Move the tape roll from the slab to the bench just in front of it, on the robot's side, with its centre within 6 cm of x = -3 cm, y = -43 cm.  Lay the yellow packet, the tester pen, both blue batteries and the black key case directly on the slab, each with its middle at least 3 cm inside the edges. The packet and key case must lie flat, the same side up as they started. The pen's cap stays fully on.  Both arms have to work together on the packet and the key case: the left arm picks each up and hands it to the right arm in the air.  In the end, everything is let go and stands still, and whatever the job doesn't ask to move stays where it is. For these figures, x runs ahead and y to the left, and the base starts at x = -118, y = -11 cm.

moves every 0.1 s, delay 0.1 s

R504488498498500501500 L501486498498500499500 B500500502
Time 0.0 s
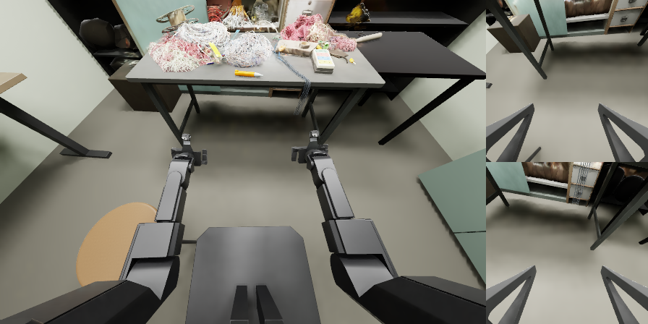C559 R571637350507556583599488500099e580611234 L439638348491557582599513502099e434611231

R507476497496500501500 L504472495495500498500
R515453497497500501500 L506445496496500498500
R522439497496500501500 L506429496496500498500
R525431497497501500500 L506419500498500497500
R522427500498500500500 L505416501498500497500
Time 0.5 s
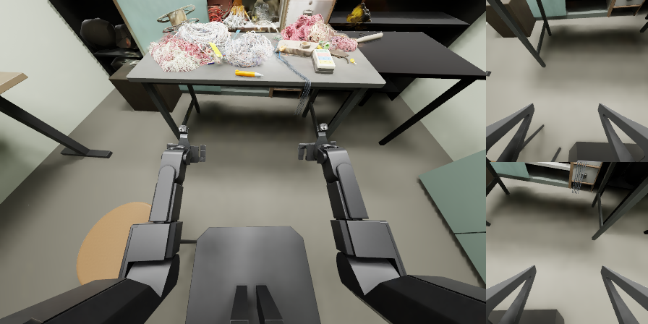C559 R575628345504570572600492502099e585609235 L441626342492572569600510501099e433610234

R519428499498500500500 L505420499497500498500
R522431498497500500500 L505422497497500498500
R521433497497500501500 L506424497497500497500
R523433497496501500500 L506424497498500498500
R522434496496501500500e608416527 L493431485490503509500e346298592
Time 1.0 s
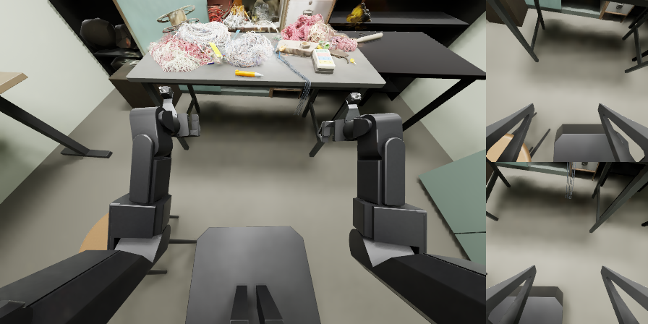C559 R583600342500580560600499503099e597600246 L446593342501578562600497503099e422598253

R524435495495499495500 L496432476484500505500e402295580
R527439489492498491500 L493432469481497504500e441305559
R520439491493498494500 L482427469481494505500e464321535
R512445491493498499500e537405508 L477433476487493506500e481363513
R515448491493499498500 L485446484493495505500e493408501
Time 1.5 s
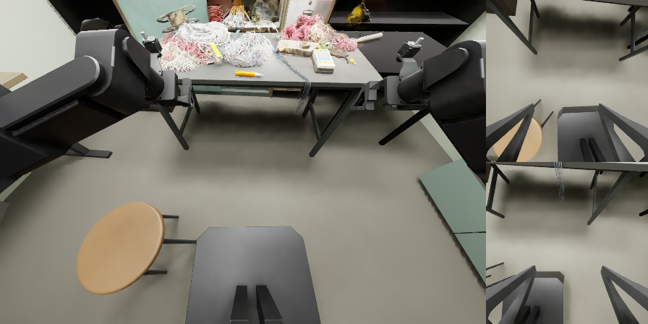C559 R593573339499587550600501501099e636558256 L451569337504588548600496499099e387540280

R518462494497501496500 L495473495500500504500
R510481498 L502499496
R503500496497500500500 L503505495
R502496498e503481499 L504503496e501487499
R505489499499501499500e503477498 L504503496e501484499
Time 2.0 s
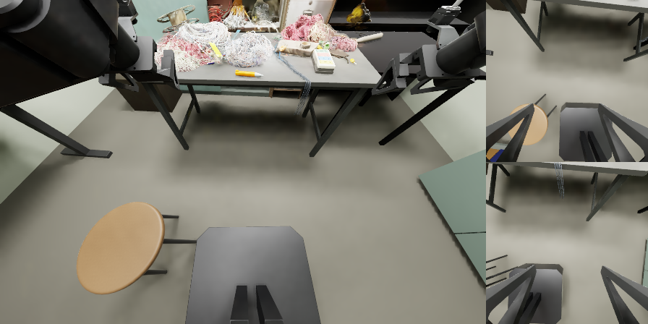C559 R596559336497590543600502503099e642536257 L447555334499591542600500504099e386516280

R510487498499502498500 L501495498
R505494498 L501497499
R504499500
R505500499
R505500499
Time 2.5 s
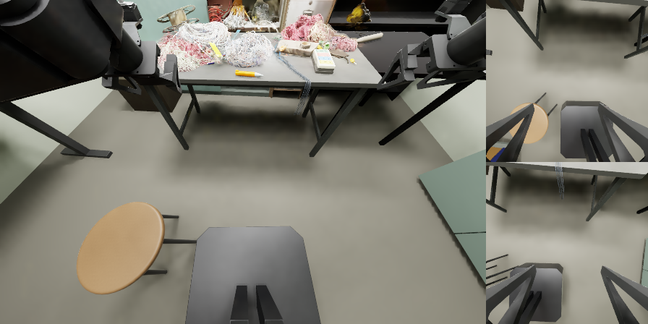C559 R596555336498590543600501503099e643531256 L447555334498591542600501502099e386514280

R505500499
R505500500
R504500500
R502500500
hold
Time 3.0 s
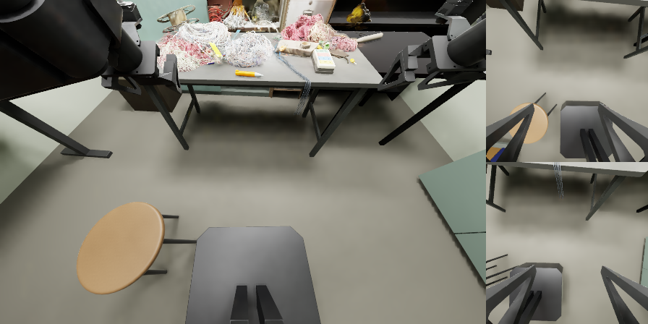C559 R597556336498591542600501502099e643530256 L447555333498591542600500503099e386513280

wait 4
B505501500
B510502500
B515503500
B518503500
B520504500
B520504500
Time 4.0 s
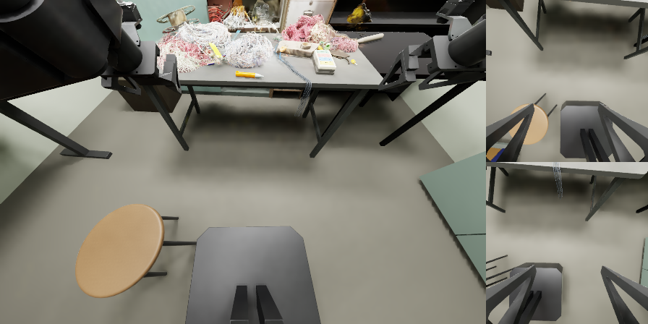C559 R594550337499591542600501502099e639524257 L443549335499591542600501502099e382507282

B520504500
B520504500
B520504500
B520504500
B520504500
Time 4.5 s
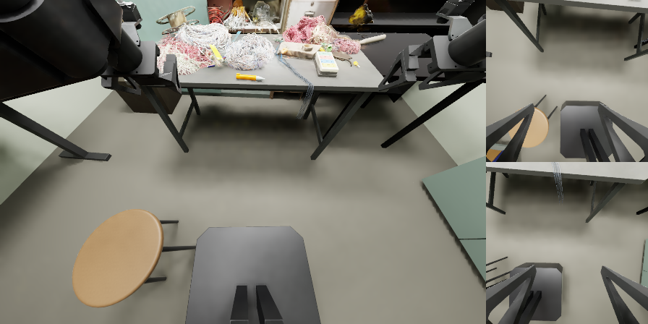C560 R597552331499591542600501501099e642526251 L447551331499591542600501501099e385509278

B520505500
B520505500
B520505500
B520504500
B520504500
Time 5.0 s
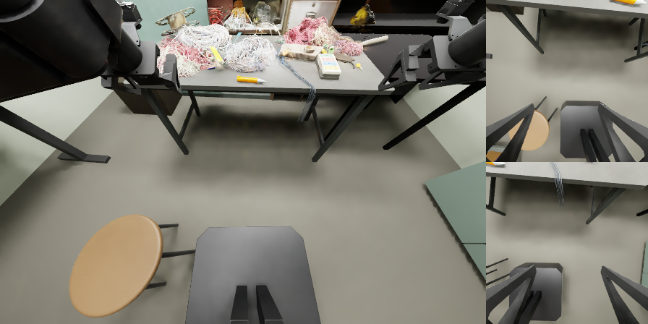C559 R600551331499591542600501500099e644526251 L449551332499591542600501501099e387509279

B520504500
B520504500
B520504500
B520504500
B520504500
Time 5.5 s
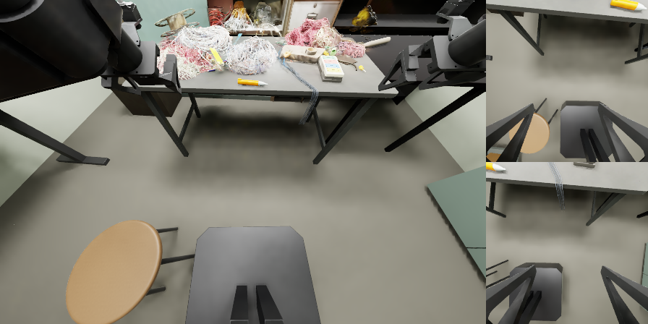C559 R597550334499591542600501502099e642524255 L446549333499591542600501502099e385507279

B520504500
B520505500
B520505500
B520505500
B520504500
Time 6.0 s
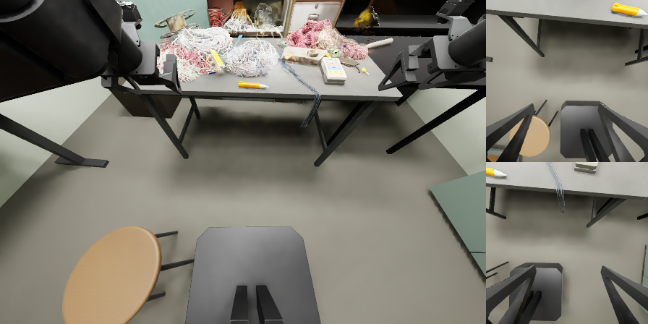C559 R598550333499591542600501502099e643525253 L447550331499591542600501502099e386508278

B520504500
B520504500
B520504500
B520504500
B520504500
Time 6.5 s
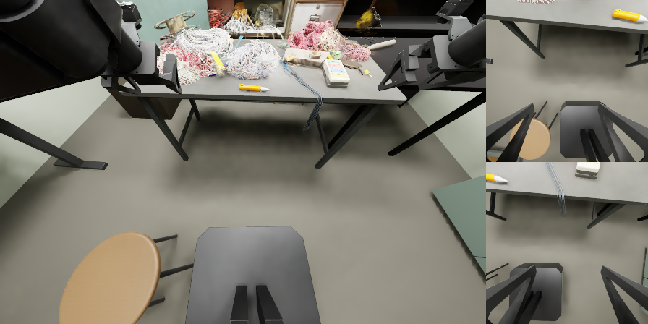C558 R597547339499591542600501501099e641522259 L446547338499591542600501502099e384505285

B520504500
B520505500
B520505500
B520505500
B520504500
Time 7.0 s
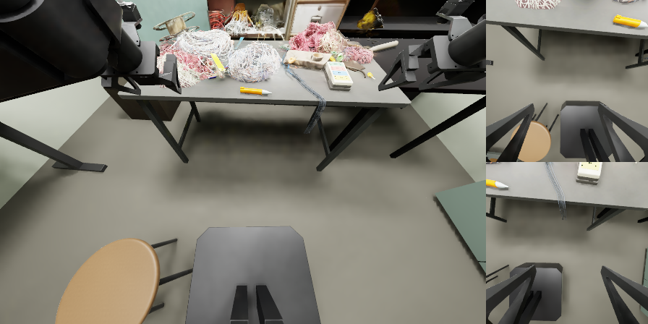C560 R596553333499591542600501502099e642527253 L446552331499591542600501502099e385510277

B520504500
B520504500
B520504500
B520504500
B520504500
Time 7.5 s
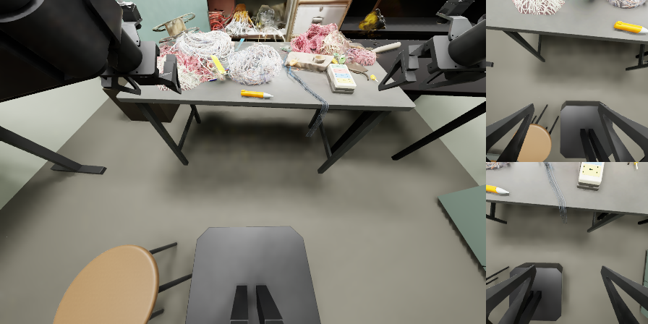C558 R600551334498591542600501503099e647525255 L450550330498591542600501504099e389508275

B520504500
B520505500
B520505500
B520505500
B520504500
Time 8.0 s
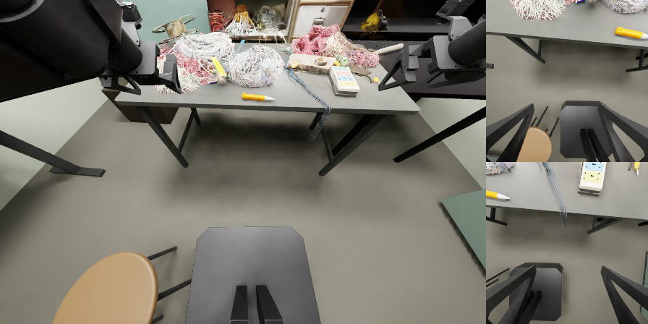C559 R598550334499591542600501502099e643525255 L447550333499591542600501502099e386507279

B520504500
B520504500
B520504500
B520504500
B520504500
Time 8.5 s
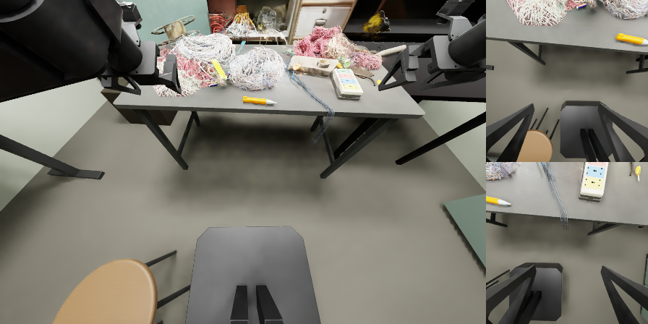C559 R600553335499591542600501501099e644528254 L449553335499591542600501501099e387511282

B520504500
B520505500
B520505500
B520505500
B520504500
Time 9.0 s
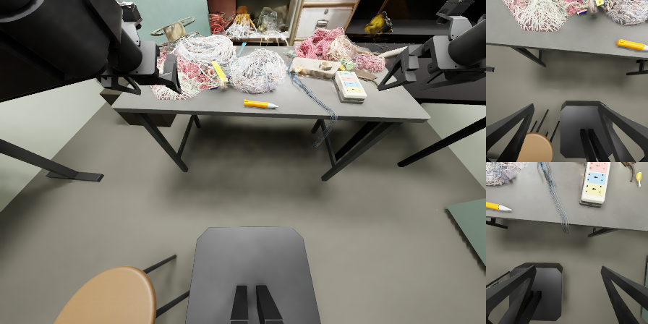C559 R596550335498591542600501502099e642525256 L446550333498591542600501503099e384508279

B520504500
B520504500
B520504500
B520504500
B520504500
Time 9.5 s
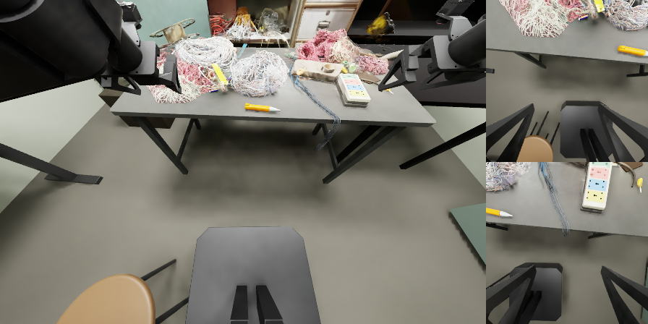C560 R596550331499591542600501501099e641525251 L445550330499591542600501502099e384508277

B520504500
B520505500
B520505500
B520505500
B520504500
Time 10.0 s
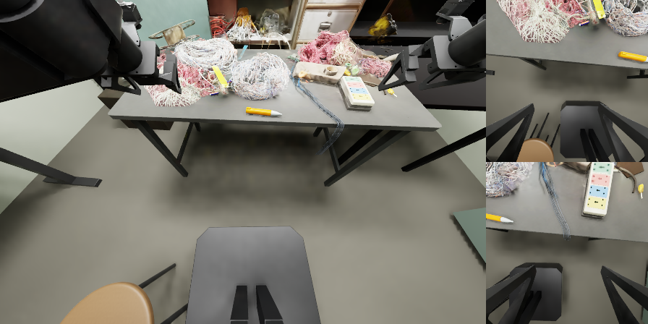C559 R597550335499591542600501501099e642524255 L446549333499591542600501502099e385507280

B520504500
B520504500
B520504500
B520504500
B520504500
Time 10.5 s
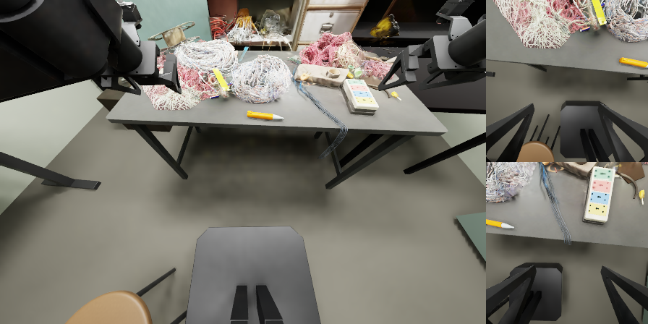C559 R598545333499591542600501502099e644520254 L448545331498591542600501502099e386503278

B520504500
B520504500
B520505500
B520505500
B520505500
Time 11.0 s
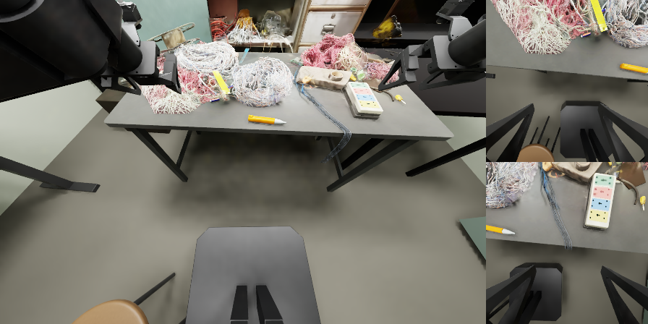C560 R599552334499591542600501502099e644526254 L448551332499591542600501502099e387509279

B520504500
B520504500
B520504500
B520504500
B520504500
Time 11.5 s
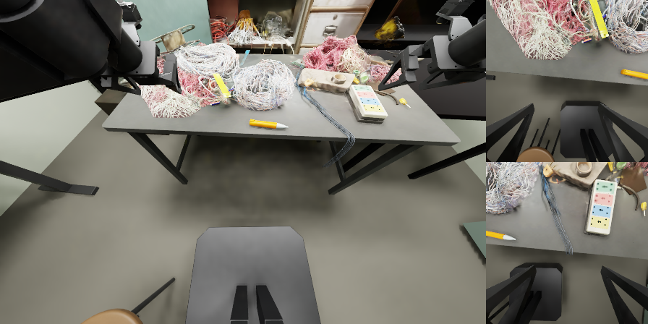C559 R599550335498591542600501502099e644525255 L448550333498591542600501503099e387508279

B520504500
B520504500
B520505500
B520505500
B520505500
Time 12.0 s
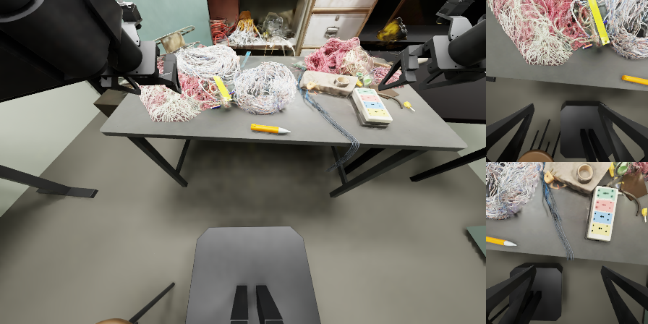C558 R598554338498591542600501502099e643528258 L447553335498591542600501503099e386511281

B520504500
B520504500
B520504500
B520504500
B520504500
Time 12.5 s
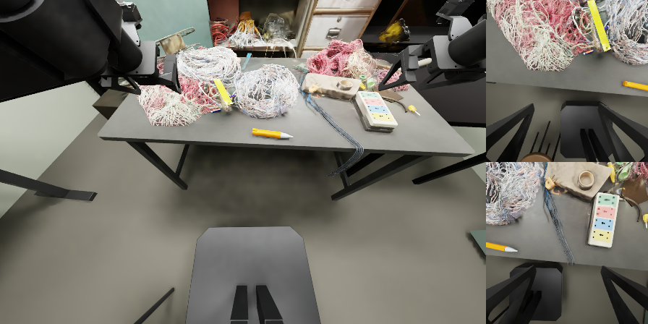C560 R597552331499591542600501501099e642527251 L447552330499591542600501501099e385510277

B520504500
B520504500
B520505500
B520505500
B520505500
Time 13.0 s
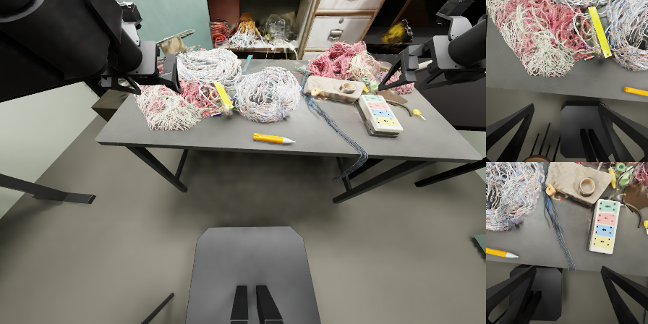C559 R598552338499591542600501502099e643526258 L448551336499591542600501502099e386509283

B520505500
B520504500
B520504500
B520504500
B520505500
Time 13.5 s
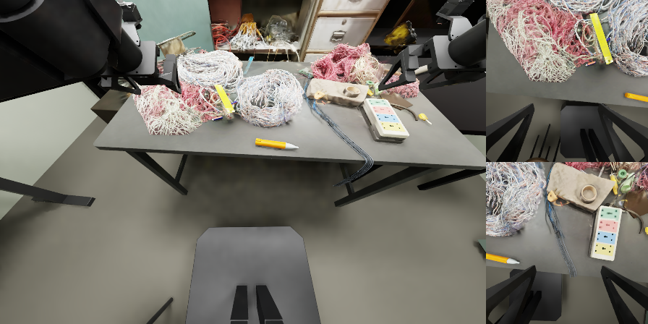C559 R597551336499591542600501501099e641525255 L446550334499591542600501502099e384508281

B520505500
B520505500
B520504500
B520504499
B520504500
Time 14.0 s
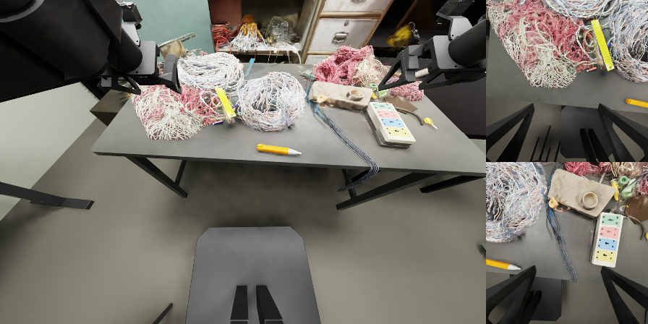C559 R599551336499591542600501502099e644525257 L448550335499591542600501502099e387508281

B520504500
B520504500
B520504500
B520504500
B520504500
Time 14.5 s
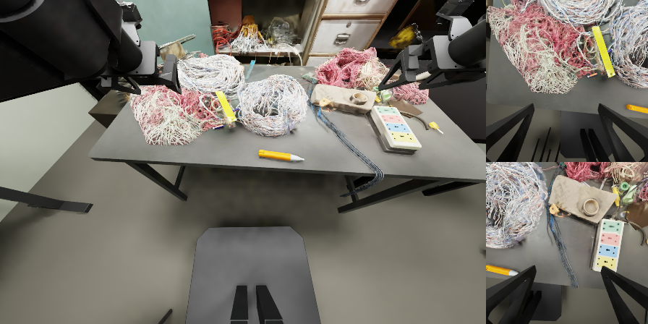C559 R598551334499591542600501502099e643526255 L448551333499591542600501502099e386509279

B520505500
B520505500
B520505500
B520504500
B520504500
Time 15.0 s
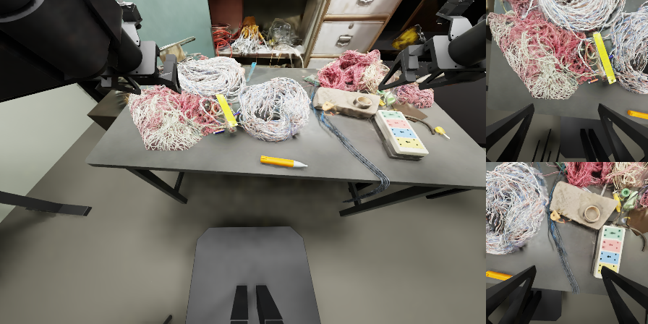C559 R596551334499591542600501501099e640526254 L445551333499591542600501501099e383509281

B520504500
B520504500
B520504500
B520504500
B520504500
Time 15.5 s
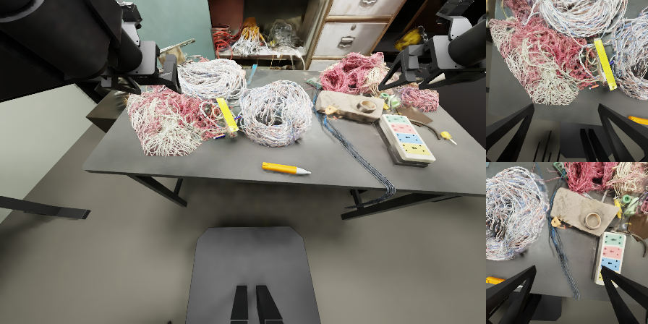C559 R596550335499591542600501502099e642525256 L446550333499591542600501502099e385508280

B515504500
B510503500
B506502500
hold
hold
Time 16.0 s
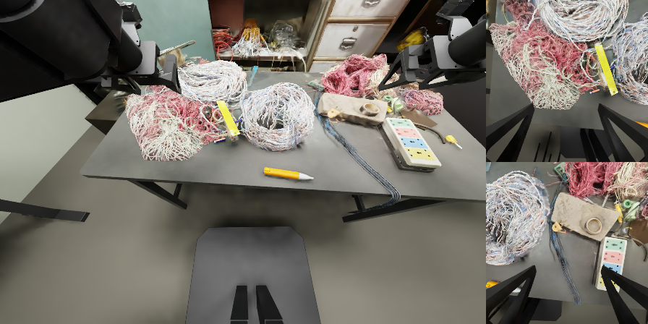C559 R597545333499591542600501502099e642520253 L446545331499591542600501502099e385503278

hold
hold
R507504508499500500484
R514510516497499499484
R523516523494500500492
R523520526492500501500e496491512
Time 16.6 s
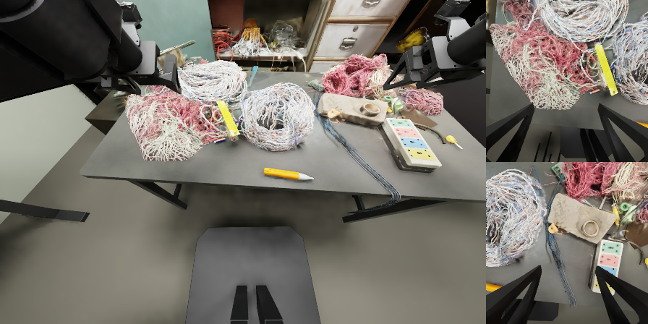C559 R601547336500591540600498504083e642520254 L446545331499591542600501502099e385503278

R521519527493500502500e495488516
R525516526493500499500
R524518526492500500500
R521520528492500501500
R519519525494501501500e490493522
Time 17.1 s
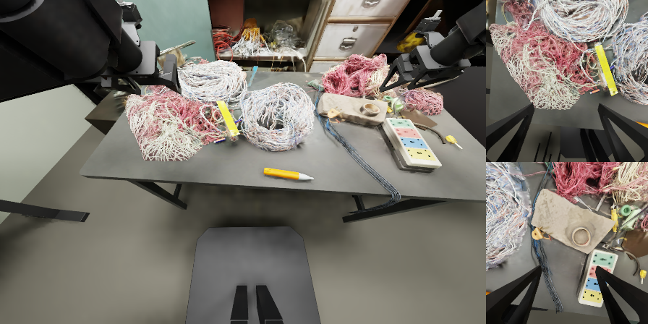C559 R611556348498596529600499509083e639517260 L446545331499591542600501502099e385503278

R518518520495502500500e491489518
R516514514495501499500
R510513513496500500500
R505512511497500501500
R503507508
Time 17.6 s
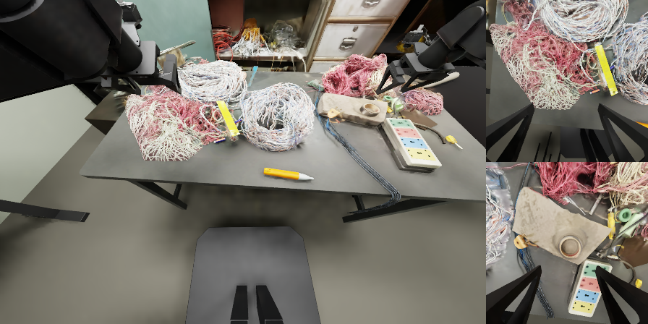C559 R618563356499598522600499509083e636515268 L446545331499591542600501502099e385503278

R502506505e496489507
R500507504e497487506
R504506502498500498500
R504508501
R502509503
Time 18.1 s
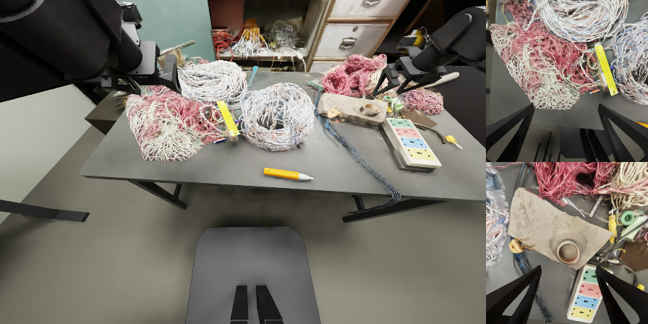C559 R619566358498598522600500509083e634513270 L446545331499591542600501502099e385503278

R499509503
R498507502e497495505
R497505501e497495504
hold
R499498503
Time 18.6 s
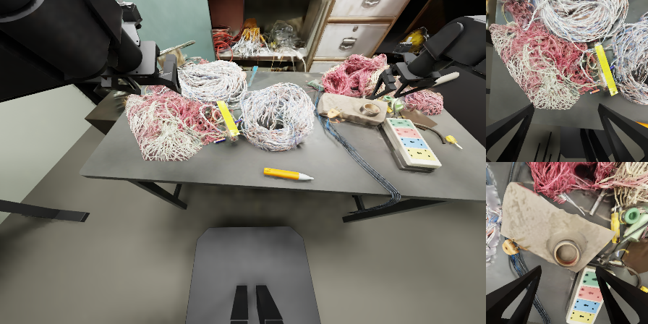C559 R620569358498598520600500509083e634512271 L446545331499591542600501502099e385503278

R499499502
R499499502
R498499502
R498499502
R498499502
hold
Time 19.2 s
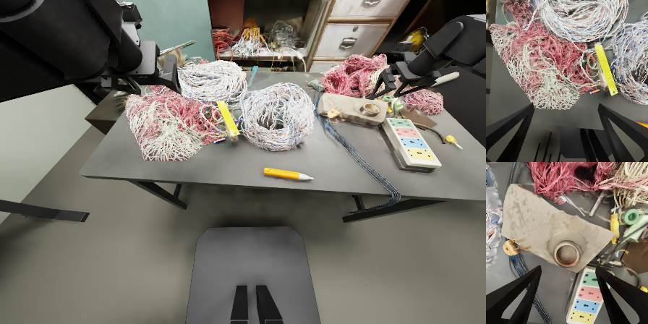C559 R620569358498598520600500509083e634512271 L446545331499591542600501502099e385503278

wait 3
R499507501
R498515502
R497523501
R497529499
R499529497
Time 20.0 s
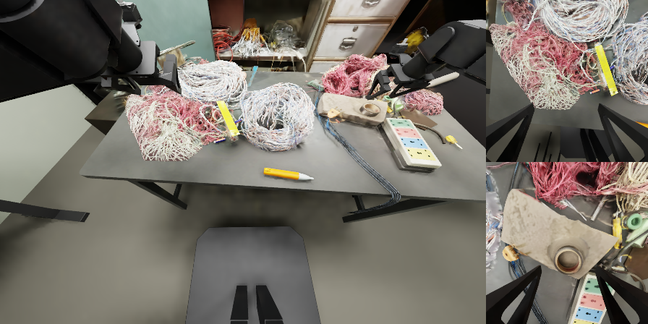C559 R619572361498597523600500509083e633513273 L446545331499591542600501502099e385503278

R501525496
R502522496
R501520496
R500514496
R500510495e499497501
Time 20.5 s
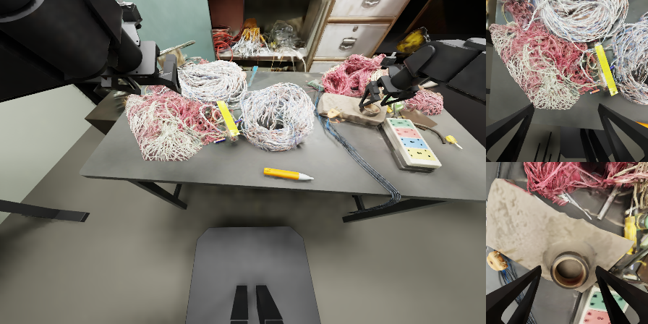C559 R618580361497597522600501509083e632516274 L446545331499591542600501502099e385503278

R501507496498499499495
R502505496498499500495
R502500499500500500490
R502502498500500500490
R501502498500500500490
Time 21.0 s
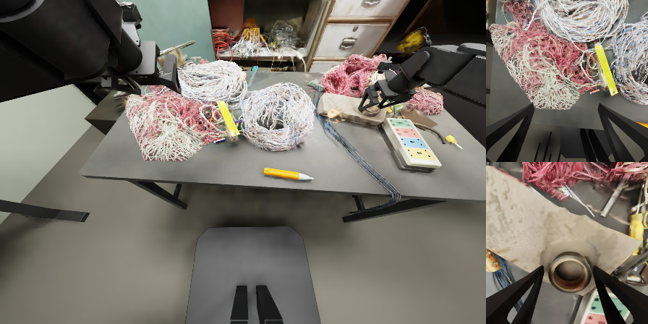C559 R619582360498598521600500510072e631516274 L446545331499591542600501502099e385503278

R501502497499500500490
R500501497499500500490
R500501498500500500490
R500501498500500500490
R500501499499500500495
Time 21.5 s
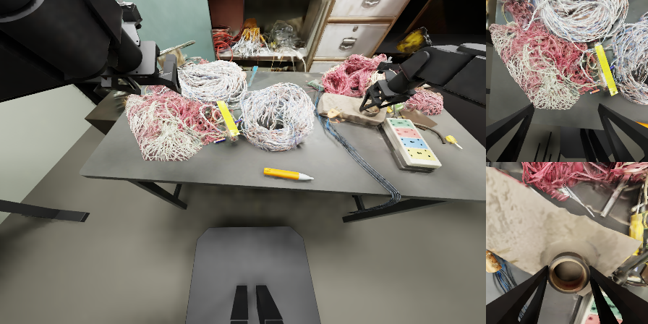C559 R619582360498598521600500510061e631516275 L446545331499591542600501502099e385503278

R500500500499500500495
R500495499500500500495
R501490499500500500505
R500483500
R499474502
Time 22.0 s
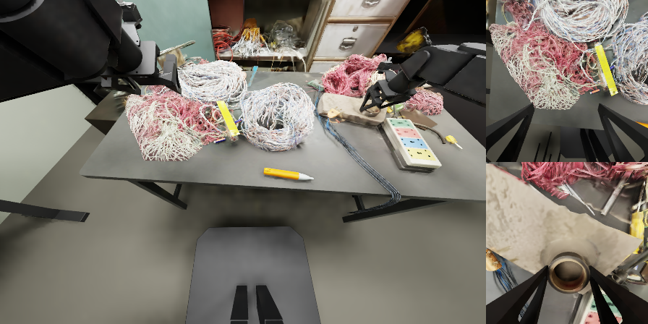C559 R619582360498598519600500509061e631516275 L446545331499591542600501502099e385503278

R499473502
R500476501
R502485500
R502490501
R501493501
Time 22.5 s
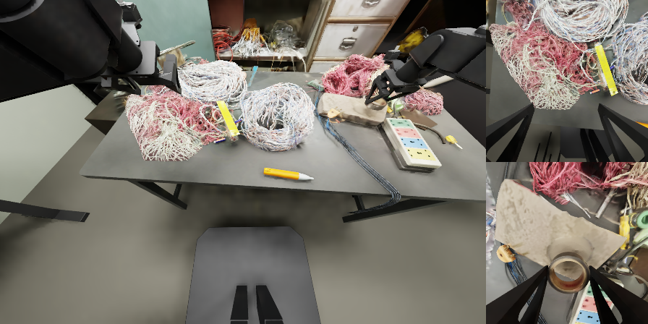C559 R618575360498598519600500510061e632513274 L446545331499591542600501502099e385503278

R501493500
R501494500
R501494501
R501495501
R500497501
hold
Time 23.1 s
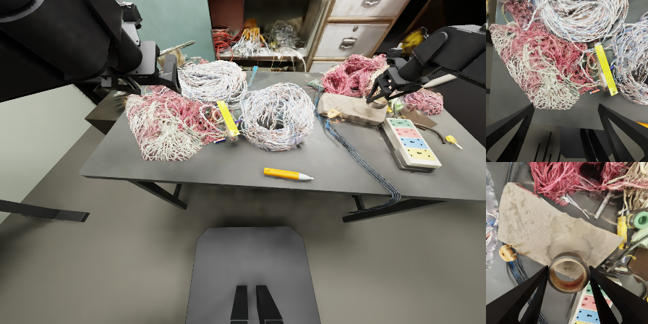C559 R618573360498598520600500510061e632512273 L446545331499591542600501502099e385503278

hold
hold
R497499489 L506506510497501499460
R493499479500499500500 L511514520495501499460
R489501470500496500500 L514520529491501500461
R486502469499496500500 L515526529487502500481e523498524
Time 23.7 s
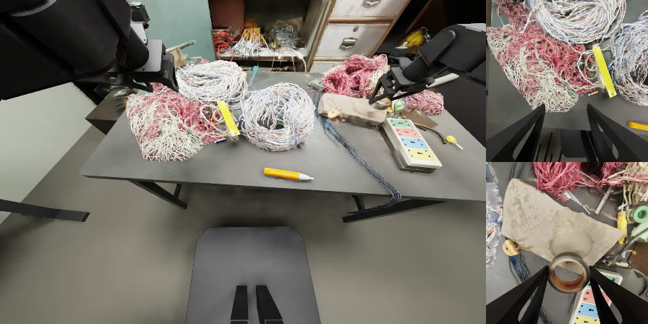C559 R618572357498598521600500509061e634512270 L448546335500591541600500500064e386503280

R484505467499496500500 L512525531487500500500e525493524
R487505478499496500500 L503514525493498502500
R488509477499496500500 L506509527493499501500
R489513475499497500500 L510515527490502500500
R488516468498496500500 L512520533489500501500e533490524
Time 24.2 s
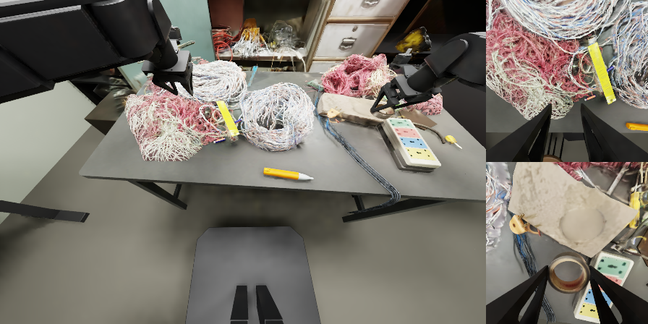C559 R613572344497597522599500513061e639511260 L455556347502598522600500493044e397503291

R491513477498497500500 L506517523491498501500e526487517
R493520485498497500500 L502514525494499504500
R496530491 L508515527492501501500
R498538488496498499500 L511524529489500501500
R499528490496498499500 L505519520493498501500e530496515
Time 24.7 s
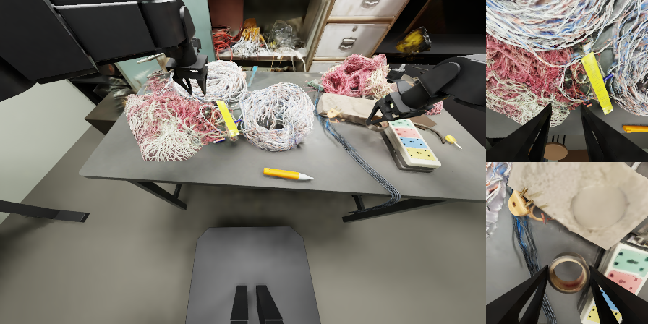C559 R610579337496597523599500517061e641512256 L462563359501600506599500487044e410501300

R499522495 L499526511495497501500e521498510
R500522499 L494524510498499504500
R500525497 L499511511
R501523497 L503507503
R502515500 L501507499
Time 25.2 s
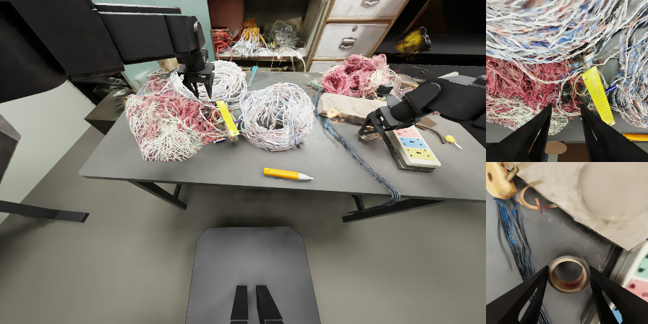C559 R610587334495597522598501518061e641514256 L463571364500600501599500489044e419501305

R501511501 L500507498e503498501
R499509501499499499517 L500507499e503498501
R499509501499500499517 L498504500
R500509500498500499512
R499509500
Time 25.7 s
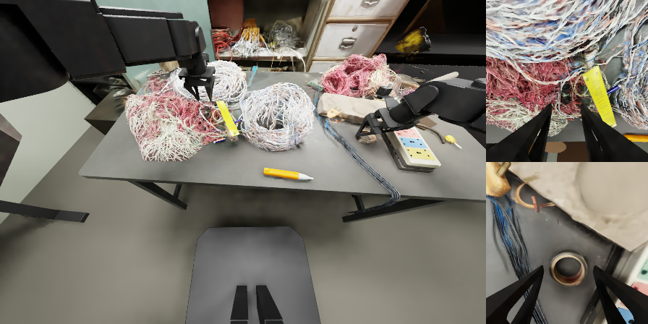C559 R610588334495597522598501518076e641514256 L463573364500600499599500489044e419501305

R499507501
R499504501
hold
R501491500
R500481500
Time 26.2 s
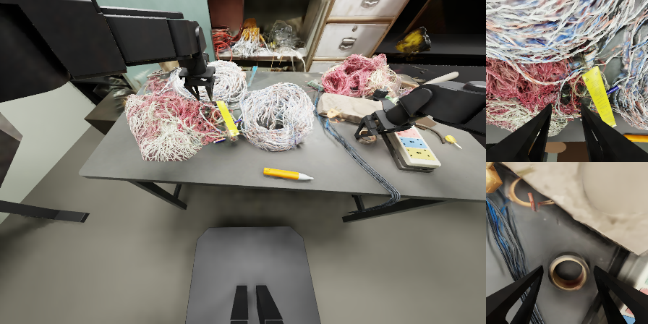C559 R610590334496598520598501518077e641515257 L463573364500600499599500489044e420501305

R499473502
R500470503
R497472502503499501500 Le504489500
R499476500 Le505487500
R501479499 L497496502
